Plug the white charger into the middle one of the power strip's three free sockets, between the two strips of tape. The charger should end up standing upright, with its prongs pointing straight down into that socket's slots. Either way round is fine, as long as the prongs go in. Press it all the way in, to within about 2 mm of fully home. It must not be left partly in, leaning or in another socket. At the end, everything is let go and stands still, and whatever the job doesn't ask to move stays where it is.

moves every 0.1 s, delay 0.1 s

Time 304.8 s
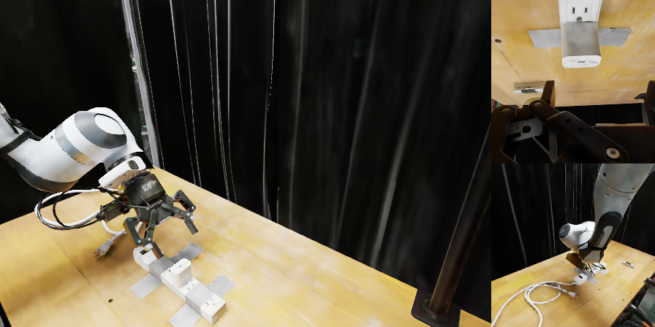C526 R470604360555571456565496576088e374474330

R492482487497498502500
R495489486497498502500
R496491487496497501500
R497491489497497501500
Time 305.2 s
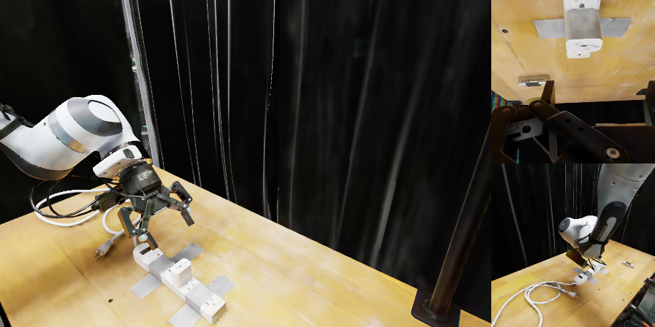C526 R468600359554571456565498576088e374470327

R496491492498498501500
R496492495
R497494498
R499497499
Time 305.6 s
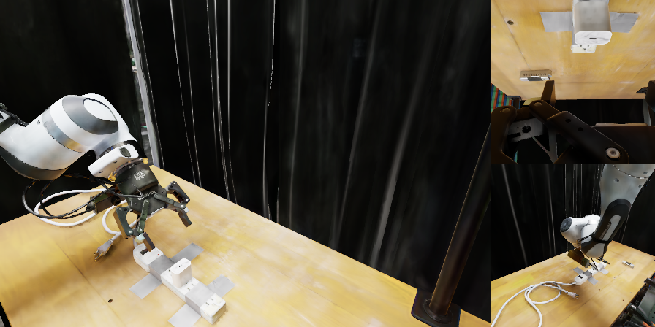C526 R467598357555571455564499577088e373468326

hold
R502501500
R502502501
R502502501
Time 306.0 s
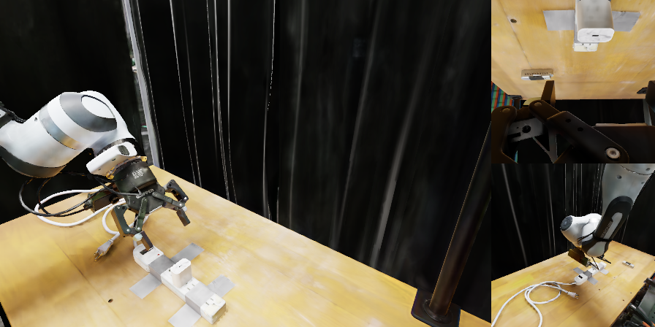C526 R467597357554571455564500577088e373467325

R502502501
R502502501
R502502501
R502502501
R502502501
R502502501
R502502501
R502501502
R502501502
R501500503
R501500503
R501500503
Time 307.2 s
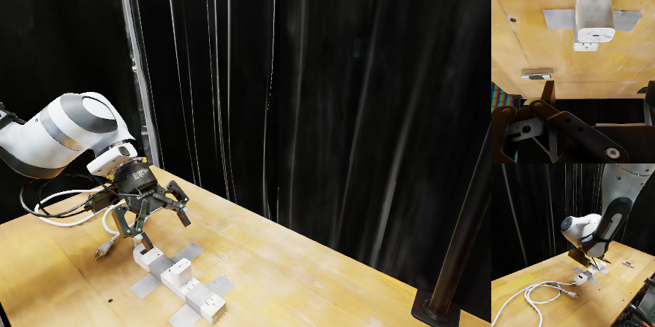C526 R467597357554571455564500577088e373467325

hold
hold
hold
hold
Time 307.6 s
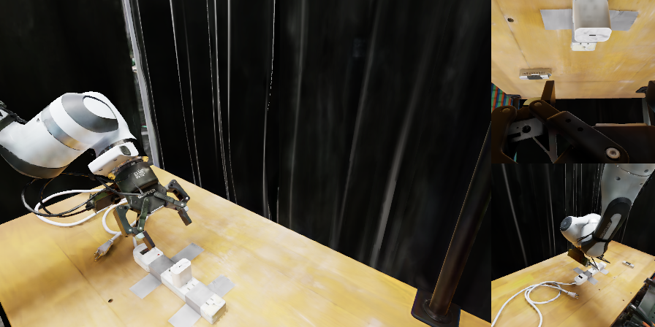C526 R468597357555571455564499577088e373468325

done
